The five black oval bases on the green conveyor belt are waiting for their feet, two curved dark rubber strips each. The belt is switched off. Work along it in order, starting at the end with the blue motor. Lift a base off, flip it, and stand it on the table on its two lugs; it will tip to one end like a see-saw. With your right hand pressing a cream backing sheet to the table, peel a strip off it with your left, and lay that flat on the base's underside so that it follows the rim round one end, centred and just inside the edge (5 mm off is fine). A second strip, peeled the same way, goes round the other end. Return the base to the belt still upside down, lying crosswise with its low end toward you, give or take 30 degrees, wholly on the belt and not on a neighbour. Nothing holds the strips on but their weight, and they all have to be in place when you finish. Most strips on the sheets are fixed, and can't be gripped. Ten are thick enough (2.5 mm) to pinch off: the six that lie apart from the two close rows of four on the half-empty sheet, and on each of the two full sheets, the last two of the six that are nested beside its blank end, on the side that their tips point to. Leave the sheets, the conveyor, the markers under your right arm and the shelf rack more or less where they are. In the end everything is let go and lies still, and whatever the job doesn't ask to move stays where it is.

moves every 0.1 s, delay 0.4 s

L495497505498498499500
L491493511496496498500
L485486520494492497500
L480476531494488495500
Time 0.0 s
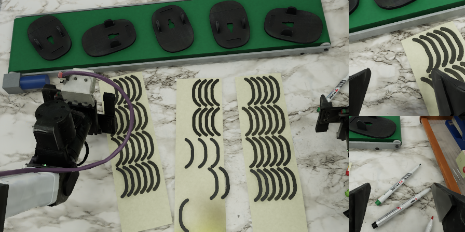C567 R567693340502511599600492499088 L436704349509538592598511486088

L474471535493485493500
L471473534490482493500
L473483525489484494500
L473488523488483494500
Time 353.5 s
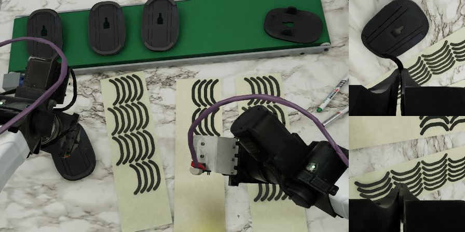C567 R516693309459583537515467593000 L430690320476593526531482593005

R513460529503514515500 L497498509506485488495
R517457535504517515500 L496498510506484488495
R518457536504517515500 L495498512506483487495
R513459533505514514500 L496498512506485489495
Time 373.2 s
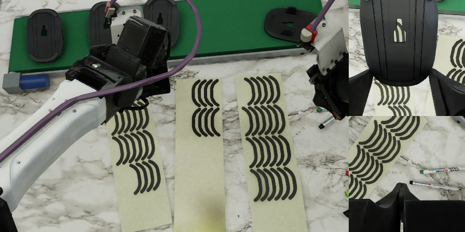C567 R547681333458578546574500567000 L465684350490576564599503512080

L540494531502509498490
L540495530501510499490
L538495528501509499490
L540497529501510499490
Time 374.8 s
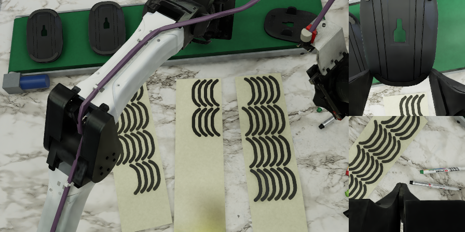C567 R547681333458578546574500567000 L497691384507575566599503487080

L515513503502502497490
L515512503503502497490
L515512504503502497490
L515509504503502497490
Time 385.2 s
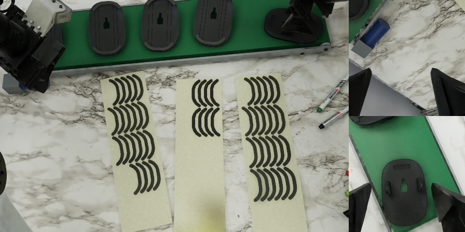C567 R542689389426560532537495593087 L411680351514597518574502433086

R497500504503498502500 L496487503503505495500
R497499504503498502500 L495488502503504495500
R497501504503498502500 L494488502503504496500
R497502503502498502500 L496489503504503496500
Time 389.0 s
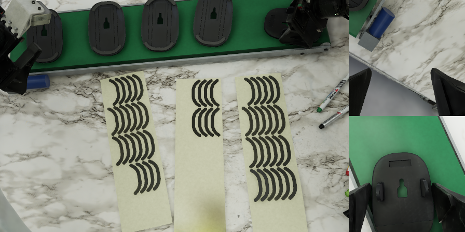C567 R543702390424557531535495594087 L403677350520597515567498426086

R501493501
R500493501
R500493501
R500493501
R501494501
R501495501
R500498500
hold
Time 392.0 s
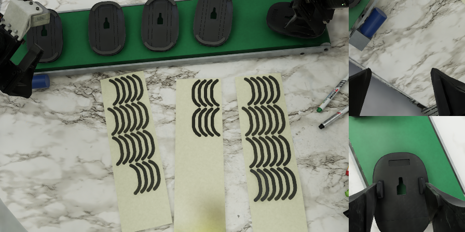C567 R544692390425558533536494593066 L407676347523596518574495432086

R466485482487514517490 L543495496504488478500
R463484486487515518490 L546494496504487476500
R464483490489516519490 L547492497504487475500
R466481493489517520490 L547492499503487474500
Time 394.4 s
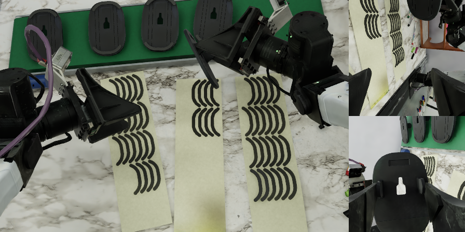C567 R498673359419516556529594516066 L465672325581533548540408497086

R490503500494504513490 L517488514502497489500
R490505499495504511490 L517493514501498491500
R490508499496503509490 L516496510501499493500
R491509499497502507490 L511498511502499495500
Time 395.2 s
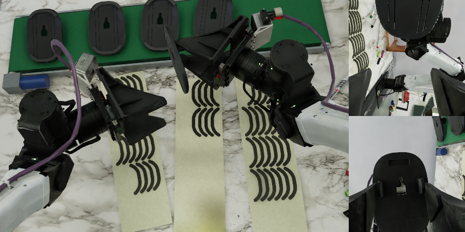C567 R489666354420499560500600501066 L479666325587511548512401502086

R494511499499502504490 L508496512504500500500
R495512500 L507494511505500500500
R496512501 L506493510506500500500
R497512501 L506494509505500500500
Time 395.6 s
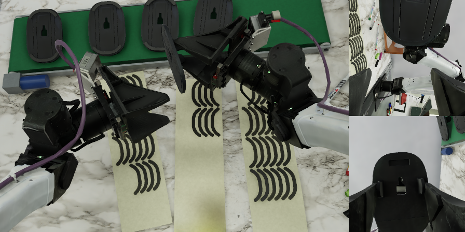C567 R488665353420497561495600499066 L480667327586511549510401504086

R497512500 L506494508505501500500
R497512500 L506494508505501500500
R498507500 L505495507505501500500
L503497504504500500500
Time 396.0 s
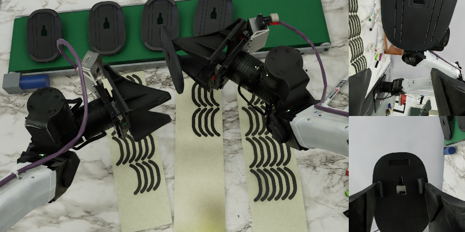C567 R487665353421496561493600498066 L481668328586511549510401504086

R500495500 L501499502
R500496500
R500498500
hold
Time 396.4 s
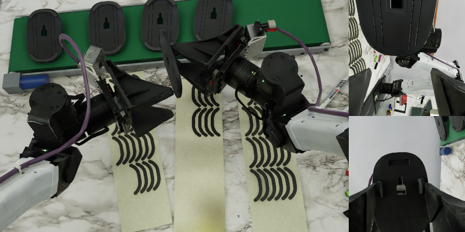C567 R486669353422496562493600497066 L482666330587509549510400502086

hold
hold
L502502500499500501500
L504503501500501502500
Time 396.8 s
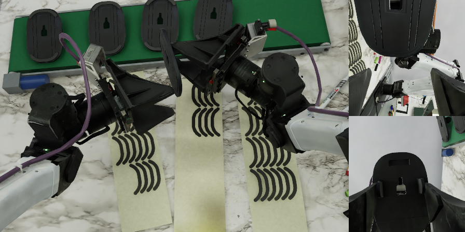C567 R486668353422495562492600499066 L482666330587508549509400499086

L506504502500501504500
L506505502499501504500
L506507502498500505500
L505509501498500505500
L506510505497500506500
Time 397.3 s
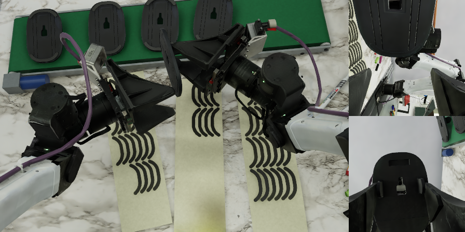C567 R486668353422495562492600499066 L483666330587508549510401498086

L506509509497500506500
L503508513497500505500
L500509513496500504500
L498509508496500503500
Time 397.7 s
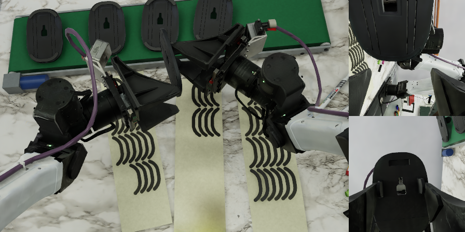C567 R486668353422495562492600499066 L485666331587510548514401495086

L499508506496501502500
L498506506496501501500
L498505505496500501500
L498504505496500501500
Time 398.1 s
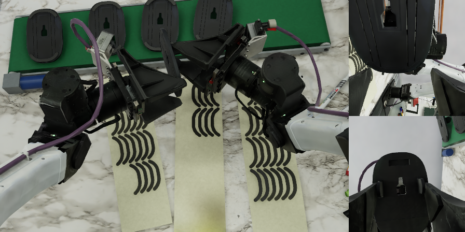C567 R486668353422495562492600499066 L487666335587512548517402494086

L497504505497500500500
R500498500 L497503507497500500500
R500498500 L497503507497500500500
R500498500 L496501505
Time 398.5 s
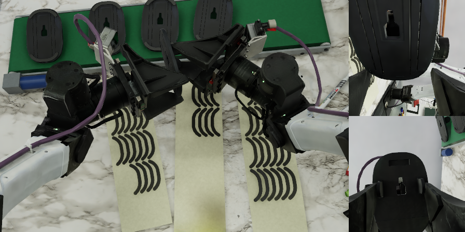C567 R486669353422495562493600498066 L487667337587513548518402495086

R500498500 L496500502
R500498500 L495501501
R500498500 L495501501
R500498500 L496501501
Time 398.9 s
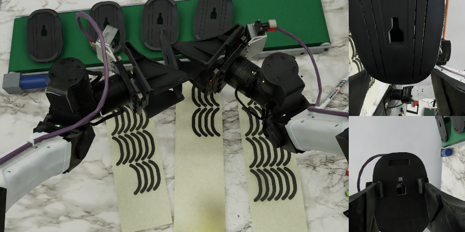C567 R486669353422495562493600498066 L488668338587514548519402496086

R500498500 L497501500
R500498500 L499501499
R500498500 L499501498
R500498500 L499501499
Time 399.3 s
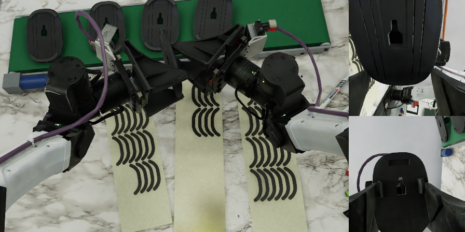C567 R486669353422495562493600498066 L487668339586514548519402495086

R500498500 L500501499
R500498500
R500498500
R500498500
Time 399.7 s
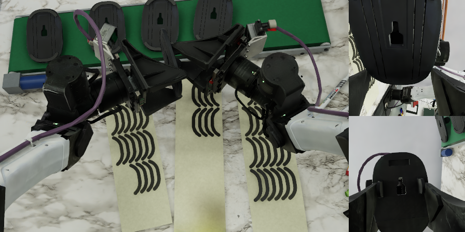C567 R486669353422495562493600498066 L487668339587514548518402496086

R500498500
L501499500500500500474
L501499500500500500474
L500499500500500500480
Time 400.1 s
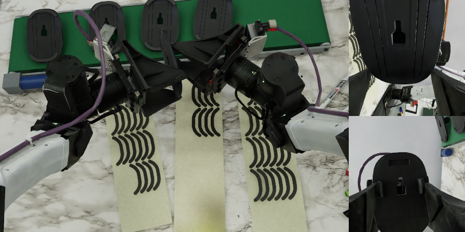C567 R486669353422495562493600498066 L486668339587515548519402497086

L501499500500500500482
L500499500500500500482
L500499500500500500482
hold
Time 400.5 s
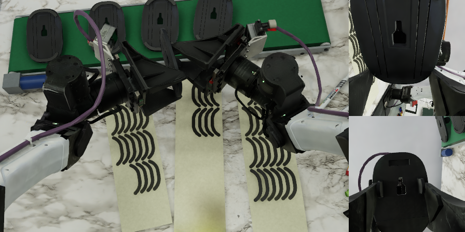C567 R486669353422495562492600498066 L486668339587515548519402497080

R500498500501499500523
R500498500501499500523
R500498500501499500520
hold
R504500503 L498497499
R508501504 L496497498
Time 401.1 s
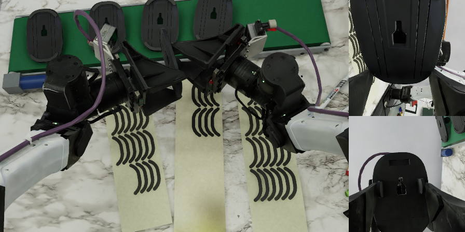C567 R486668353422495562492600498076 L486668339587515548519402498080

R512502505 L487497496
R516502507 L478496493
R522504508499501499500 L469499489498499504490
R525505507499501498500 L466503484496499509490
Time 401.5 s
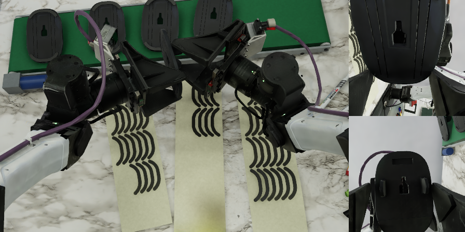C567 R486668353421495561492600499087 L486668339587516547519402499080

R528508505499500495500 L468512479491499515490
R531514503498499492500 L470519478487498519490
R531524500495498487500 L471524480484497522490
R530532497493497483500 L470526482483495524490
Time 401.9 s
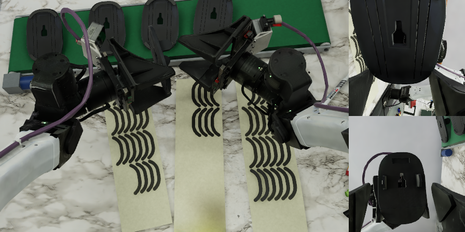C567 R490668355421495561493600499087 L480666340585516550519402499080

R527538495492496480500 L468529482483493525490
R525541492491495478500 L466531481482492526490
R524543492490495477500 L465530481482491527490
R524544492490494477500 L464528481483490527490
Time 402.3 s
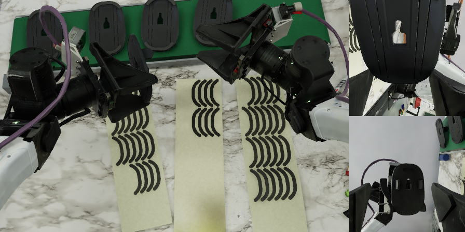C567 R499665358421496562497600503087 L472667336580533550533406509080

R524541492491493477500 L464526481485490527490
R524536494492493478500 L464525480485489527490
R525533493492492478500 L463523480486489527490
R525531492492491479500 L463521482487489528490
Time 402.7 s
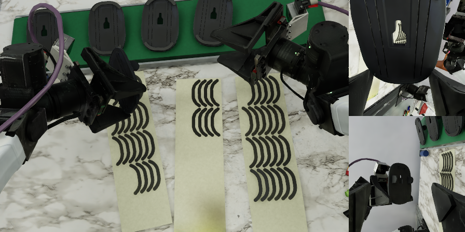C567 R506670357420512559515599500087 L464673333566557549551418525079

R526532491492490479500 L463521481488489528490
R526533489491490479500 L463520481488489528490
R526535487491489480500 L463519481489488528490
R526537486490489480500 L462518482489488528490
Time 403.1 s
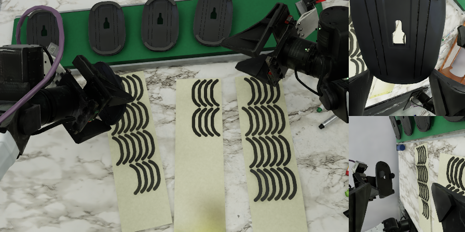C567 R513676357421530554534594498087 L455678330546576546565436541079

R527539486489488480500 L462518483490487528490
R527543486487488480500 L461519483490486528490
R527547486485488481500 L461524483491485529490
R526550484484488482500 L460528483491484529490
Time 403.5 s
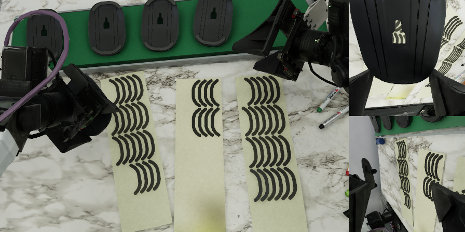C567 R520678357424545548551586501087 L446683327521588542573457553079

R525548483484489484500 L462538483491485528490
R523544484485491485500 L463548481490486526490
R519538484487493488500 L469547481491489522490
R516535486487494490500 L477541489495492516490
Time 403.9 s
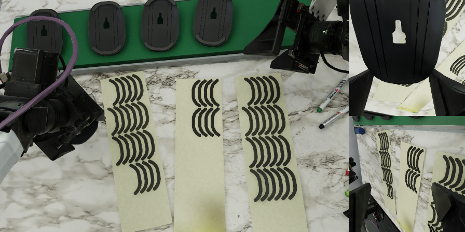C567 R526681357428557540564576506087 L438687324497592539574476563079

R514532487488496492500 L484533495499495511490
R513531490488497493500 L488530498500497508490
R513530490489498493500 L490528496500498507490
R511528490489499494500 L491524496499498506490
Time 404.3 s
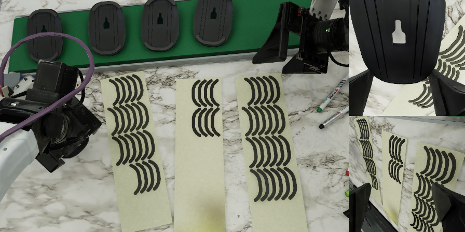C567 R530686356432567531572569509087 L430698320475592530570496572079

R510527491489499495500 L491521495499498506490
R509526491489499496500 L492519495498499506490
R509527492489499496500 L492520493498499506490
R510527492489499496500 L492520491497499506490
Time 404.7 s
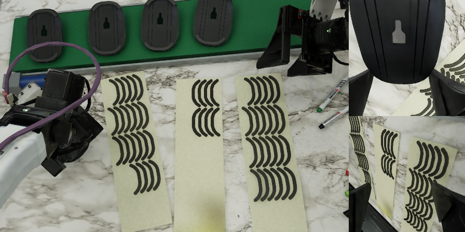C567 R532688355434571527575565511087 L428704321471591530568497573079

R510527492489500496500 L491520490497499506490
R509526492490500496500 L491518491497499506490
R508525492490501497500 L491515491497499505490
R506524492490501497500 L492512490497499505490
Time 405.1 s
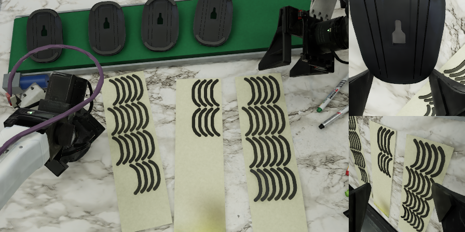C567 R533688355436572525576564512087 L429707322471591531568496573079

R506524492490501498500 L492511490497499506490
R505524492490501498500 L492511488496499506490
R505523492490501498500 L491511488496499506490
R505521493491501498500 L492510489496499505490
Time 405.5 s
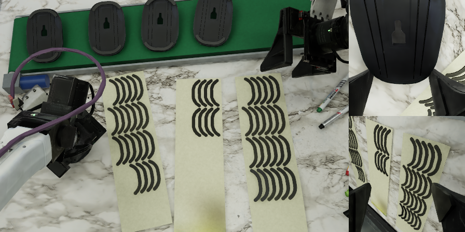C567 R534689355436574524577563513087 L429709322471590532568496573079

R504514494493501498500 L495506493498499504490
R502504497497501499500 L497502497
L498501498
R499497501
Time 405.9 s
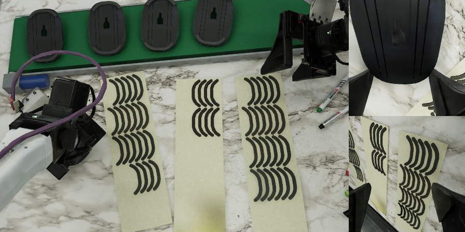C567 R535692354437575520578562510087 L427711320469590530568499574079

R499497501
R499497501
R499497501
R499497501
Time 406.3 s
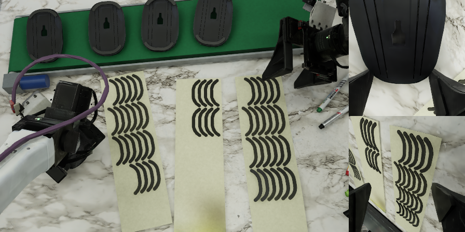C567 R536696352438577517579562506087 L426712319466589529567501574079

R499497501
R499497501
R499497501
R499497501
R497507500501500501460 L501499500499501499514
R495516499501500500460 L501499500499501499508
R494531498501500500460 L501499500499501499508
R495542496499500500460 L502499499
R496539495499500500460 L502499500
R496538497499499500470 L503498499
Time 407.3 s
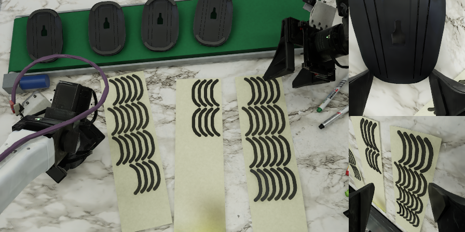C567 R536696353438577517578562506063 L426712319466589529567501574082

R496539497499499500493 L504497498
R496535496 L504496498
R496532494497499500500 L505495498
R495527494497499500500 L506493496
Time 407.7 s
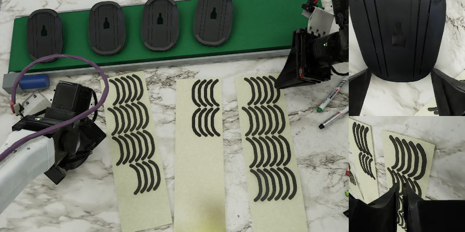C567 R536702353438576520578562506004 L426712319466589529567502574086

R497523494497499500500 L509491494
R499524492496499499500 L509489493
R499523490495499499500 L507489495
R500523489495499499500 L506487498503498499500
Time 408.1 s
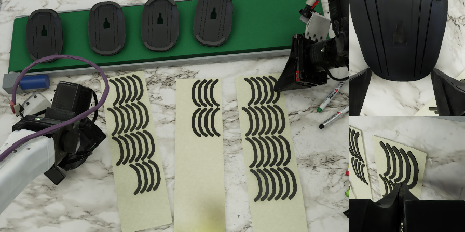C567 R536707354438576521578562507000 L426712319466590528567502574086

R500523489495499499500 L506487500503498499500
R501524489495499499500 L507486500504498499500
R501524489495499499500 L506486501504498499500
R502525488496499499500 L504487502504498499500
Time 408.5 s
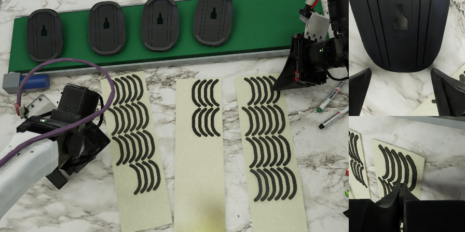C567 R535708355438576522578562508000 L428712316466590527569505573086

R502525488496499499500 L502488504504498499500
R502524488496498499500 L501490505504498500500
R501521491496498500500 L501490505504498500500
R501519491497498500500 L501490506504498500500
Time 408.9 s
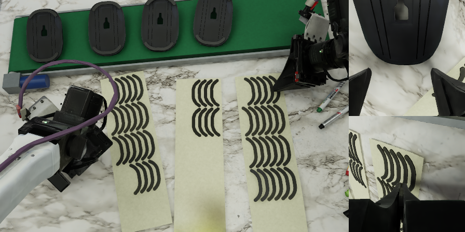C567 R535708354438576521578562507000 L430710314467590526569504573086

R500519491497498500500 L501490506504498500500
R500518492497498500500 L501491506504499500500
R500518491497498500500 L500494504503499500500
R500517491496498500500 L498498501
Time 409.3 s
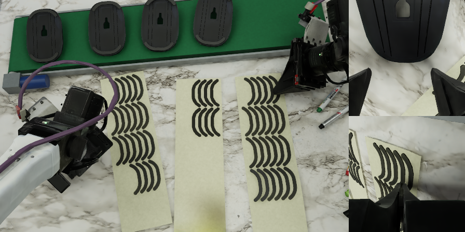C567 R536710353438576521578562507000 L430710314466591526568504573086

R500512492497499500500 L498500500
R501511493497499499500
R501511493497499498500
R503511494497500497500
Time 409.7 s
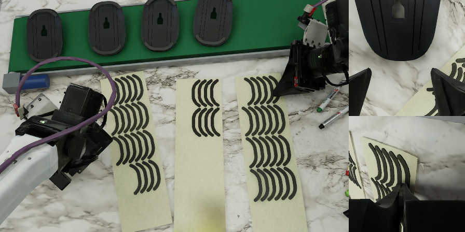C567 R536712353438576520578562507000 L431707315467590529567501574086

R503511494497500497500
R503510494497500497500
R503510494497500497500
R503510494497500497500
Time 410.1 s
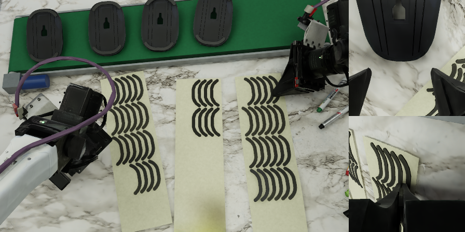C567 R535712353436574520576564508000 L431707315467590529567501574086

R503510494497500497500
R503510494497500497500
R503510494497500497500
R503510494497500497500
R503510494497500497500
R503510494497500496500
R503510494496500496500 L501492499500500500460
R503510494496500496500 L502483498500501500460
R503510494496500496500 L507469497499501500460
R503510494496501496500 L512458497499502500464
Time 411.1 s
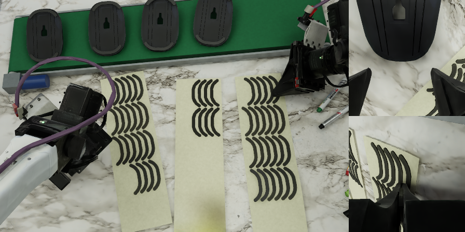C567 R535712353435574520576565509000 L431707315467590529567501574086

R503510494496500496500 L524463494496505499468
R503510494496500496500 L532474488492507499481
R503510494496500496500 L536485484489508499500
R503510494496501496500 L540494483487509499500
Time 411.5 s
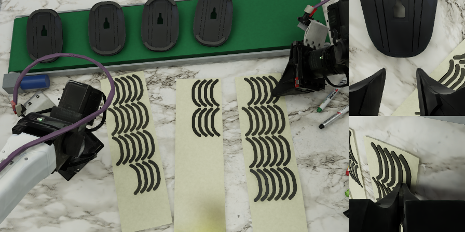C567 R535712353435574520576565509000 L432703316467590529568501573038

R503510494496501496500 L542500484486510498500
R503510494496500496500 L545502484486510497500
R503510494496500496500 L533502487489507497500
R503510494496501496500 L534503488489507496500
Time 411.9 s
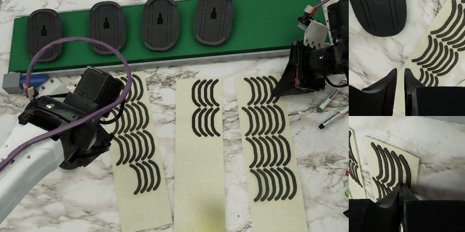C567 R535712353435574520576565509000 L442692316470590531575502566012

R503510494496501496500 L537503488489508496500
R503510494496501496500 L545504489488510496500
R503510494496500496500 L537504490490508496500
R503510494496500496500 L536505488490508496500
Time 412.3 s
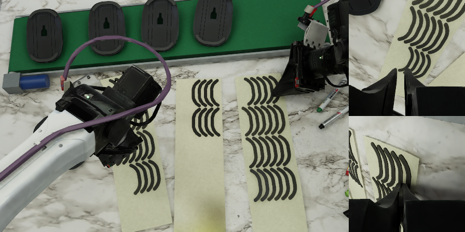C567 R535712353435574520576565509000 L455692313474593527582507556012

R503510494496501496500 L537504488489509496500
R503510494496501496500 L545504489489511495500
R503510494497501496500 L537505489490509496500
R503510494497500496500 L536506487490510496500
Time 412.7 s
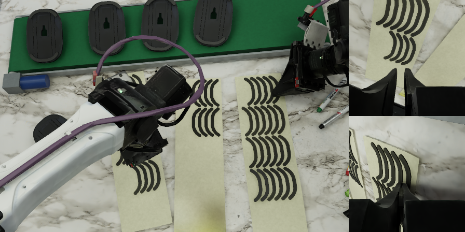C567 R535712353435573520576565509000 L466692312479595523588508547012

R503510494496500496500 L537504488490511496500
R503510494496501496500 L545504489489514496500
R503510494496501496500 L535505488490512497500
R503510494496501496500 L535506487489512497500
